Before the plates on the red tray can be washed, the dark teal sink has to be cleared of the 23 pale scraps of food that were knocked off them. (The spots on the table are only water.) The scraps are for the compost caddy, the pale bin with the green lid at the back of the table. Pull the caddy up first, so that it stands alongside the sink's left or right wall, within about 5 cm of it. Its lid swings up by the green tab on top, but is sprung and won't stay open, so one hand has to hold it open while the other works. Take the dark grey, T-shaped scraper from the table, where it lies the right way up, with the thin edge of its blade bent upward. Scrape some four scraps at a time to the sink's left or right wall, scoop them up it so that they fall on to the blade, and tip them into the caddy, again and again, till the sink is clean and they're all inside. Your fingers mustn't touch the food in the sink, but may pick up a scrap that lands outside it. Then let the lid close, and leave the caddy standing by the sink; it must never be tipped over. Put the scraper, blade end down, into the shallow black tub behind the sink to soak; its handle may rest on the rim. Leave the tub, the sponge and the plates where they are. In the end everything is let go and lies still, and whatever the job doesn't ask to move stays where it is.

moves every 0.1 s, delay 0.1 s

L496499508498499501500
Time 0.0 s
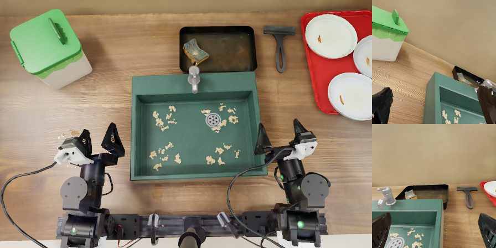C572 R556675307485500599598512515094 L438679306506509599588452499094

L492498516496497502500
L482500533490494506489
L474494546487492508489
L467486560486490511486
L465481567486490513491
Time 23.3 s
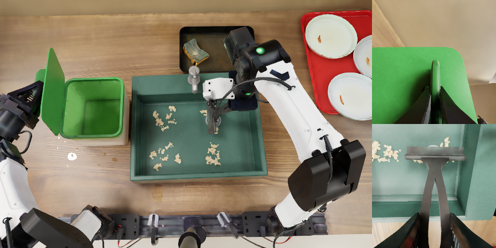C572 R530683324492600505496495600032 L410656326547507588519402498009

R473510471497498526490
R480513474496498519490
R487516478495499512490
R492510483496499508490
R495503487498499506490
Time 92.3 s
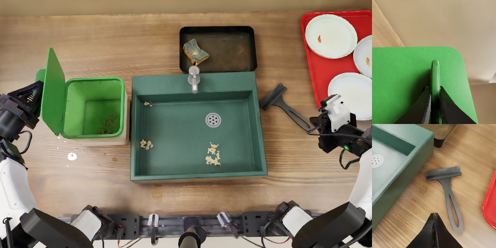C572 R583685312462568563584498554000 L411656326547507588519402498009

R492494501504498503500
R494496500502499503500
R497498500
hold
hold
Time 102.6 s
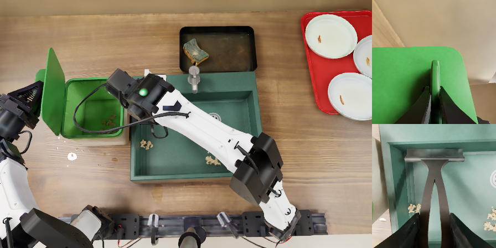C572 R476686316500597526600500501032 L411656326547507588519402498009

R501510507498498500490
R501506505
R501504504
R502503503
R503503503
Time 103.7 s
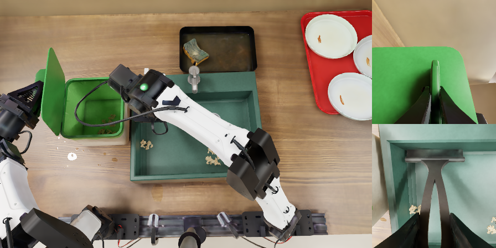C572 R475689317498597522600501503032 L411656326547507588519402498009

R503502502
R503501502
R503501502
R503501502
R503501502
R503501502
R503501502
R503500501
R503500501
R503500501
R503500501
R503501501
R503502502500500499490
R503503503499500499490
R503505503498500498490
R503506504
R503506504
R503505504
R503505504
R503506504
R503506504
R503506504
R503505504
R503505504
R503506504
R503506504
R503506504
R503505504
R503506504
R503505502497500499490
R504504500497500499490
R504505499495500499490
R504505498494500498490
R503507501493500499490
R501510502492500499490
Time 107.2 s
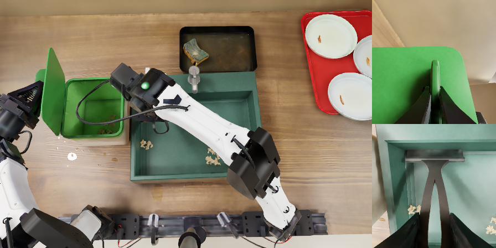C572 R476689317499598521600500503032 L411656326547507588519402498009

R497508501494500501490
R491501499496499503490
R491502498497500503490
R491502498497500503490
R491502498497500503490
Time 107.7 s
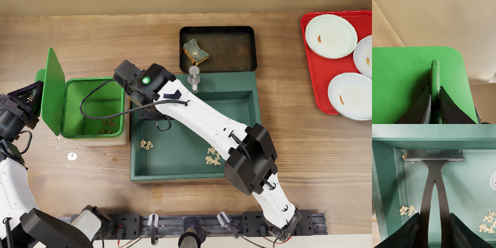C572 R479691318503598517600497503032 L411656326547507588519402498009

R491502498497500503490
R491502498497500503490
R492502497498500503490
R492502497498500503490
R492502497498500503490
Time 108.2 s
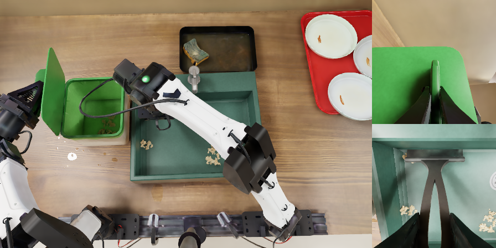C572 R479691318503599516600497503032 L411656326547507588519402498009

R492502497498500503490
R492502497498500503490
R493502497498500503490
R493502497498500503490
R493502497498500503490
R493502497498500503490
R493502497498500503490
R492501498498500503490
R492500499498500503490
R492500499498500502490
R492500498
R493501496498499502490
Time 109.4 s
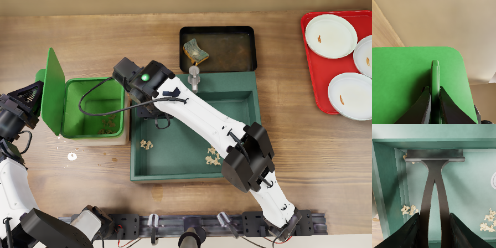C572 R478690319502599515600497503032 L411656326547507588519402498009

R494502494497498503490
R497502491495495502490
R500501489493491502490
R503500486492488502490
R504499482491485501490
R508498478490481500490
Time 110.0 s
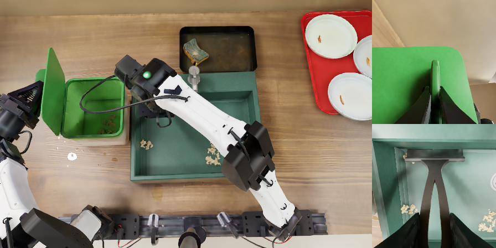C572 R479690319501599513600498505032 L411656326547507588519402498009

R512498474490477500490
R515498472490475499490
R516497470490474499490
R519489468495471500490
R523482467499469502490
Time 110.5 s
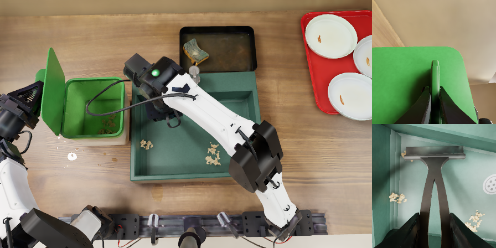C572 R484690317500600508597498524032 L411656326547507588519402498009

R529479468503463505490
R533477472506458509490
R535480478507451512490
R534484482507445513490
R529490486506440514490
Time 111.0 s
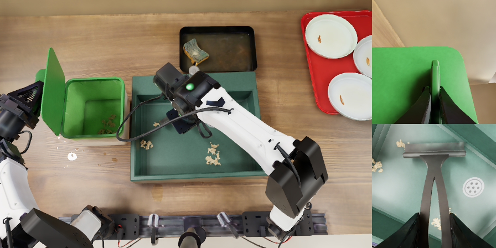C572 R500690312493599512579498561032 L411656326547507588519402498009

R524494487506437514490
R515495490506438515490
R508493491506439516490
R499489491506448516490
R493488490505456515490
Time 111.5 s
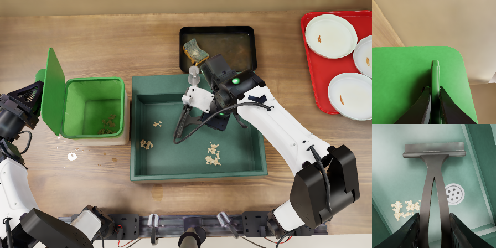C572 R514693316476597506530501596032 L411656326547507588519402498009

R488489486503469512490
R485489485501480510490
R486489485500487509490
R487490486499491508490
R488490486499493507490
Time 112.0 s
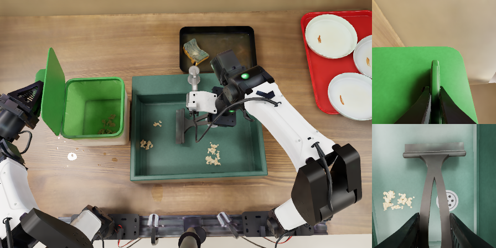C572 R514693317469595502503499600032 L411656326547507588519402498009

R488490486498495507490
R490491488498496506490
R493492490499497505490
R495492492500498503490
R497493494
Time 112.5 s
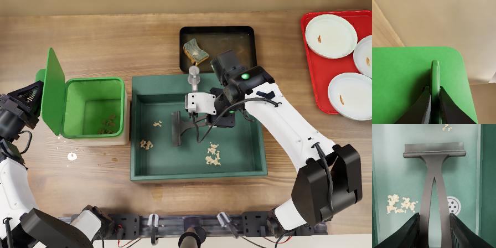C572 R512692315464593499499500600032 L411656326547507588519402498009

R498495497
hold
hold
hold
R498505500500501498490
R495509500500502496490
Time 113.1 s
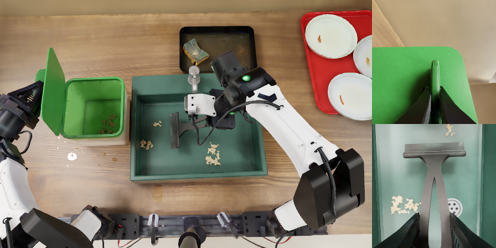C572 R512690314463593499498500600032 L411656326547507588519402498009

R493514500500502495490
R492518502500504493490
R494521502499504492490
R494523501497504492490
R499521503497504493490
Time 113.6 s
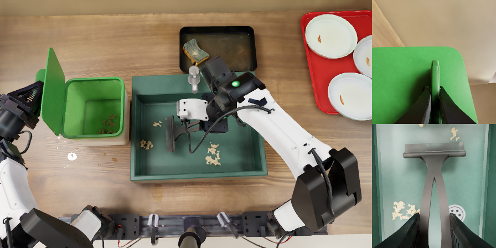C572 R507692312466594499496500600031 L411656326547507588519402498009

R501516505498503495490
R503512506500503496490
R502511506500503497490
R502511506500503497490
R502510505499503497490
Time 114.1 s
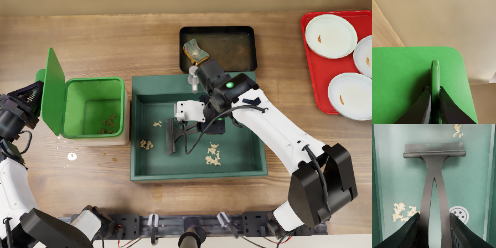C572 R507695312468595498497501600031 L411656326547507588519402498009

R502510503499502497490
R502507503
R501503502
hold
hold
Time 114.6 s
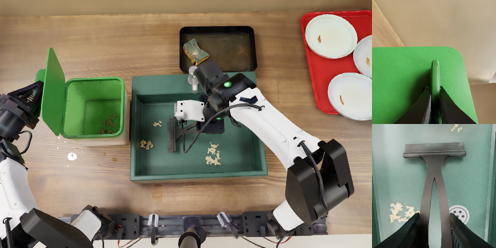C572 R507697313471596498499501600031 L411656326547507588519402498009

R496502500
R492503500
R483503500
R476502500499501499490
R469500501
R465498502
R468497502
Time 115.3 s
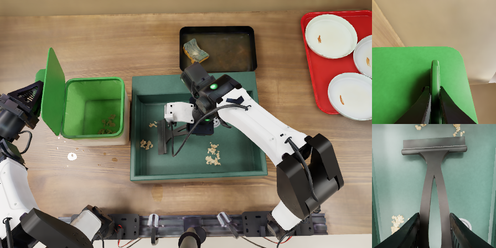C572 R499699311472596497499503600031 L411656326547507588519402498009

R471496503
R476493504
R477491504
R479488503
R479486503502500501490
